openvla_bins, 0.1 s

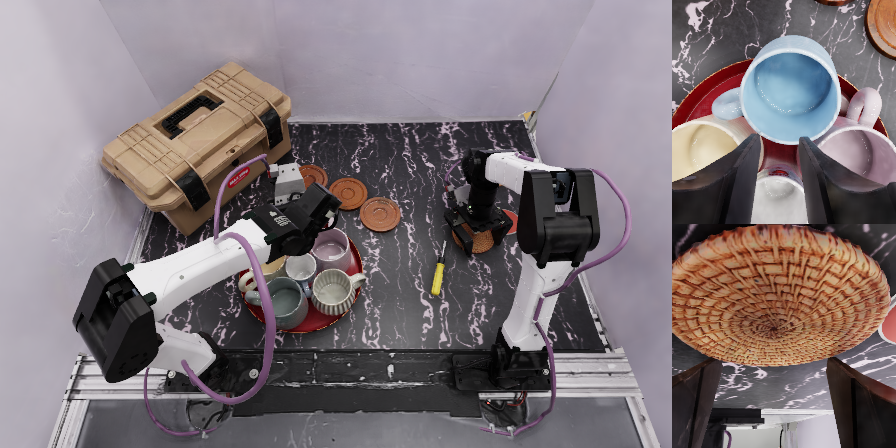R 369 54 932, 14 64 76, 93 -34 12, 78. L -94 3 818, -18 -29 94, 96 -24 11, 28. Camera 852, -3 -51 -86

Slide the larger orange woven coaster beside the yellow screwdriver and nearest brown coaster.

127 123 131 127 123 119 218 128 128 128 128 128 128 76
